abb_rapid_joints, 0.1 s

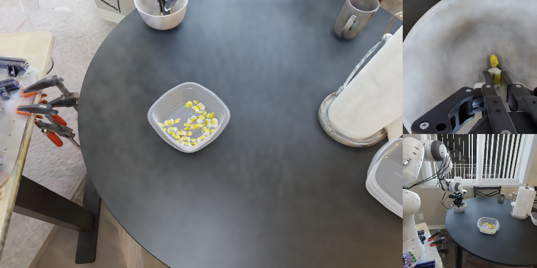R joints 35 37 2 -111 -1 147 3, 499 366 26, 0 -1 -100, -57 82 -1, 15. Camera 560 -374 587, 4 46 -89, 100 -7 1
MoveAbsJ [34.5,36.9,2.0,-110.6,-1.0,147.0,3.5], vmax, fine, tool0;
g_MoveTo 15.0;

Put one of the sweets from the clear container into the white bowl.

MoveAbsJ [33.9,36.7,2.4,-110.7,-1.0,147.0,3.2], vmax, fine, tool0;
g_MoveTo 0.0;
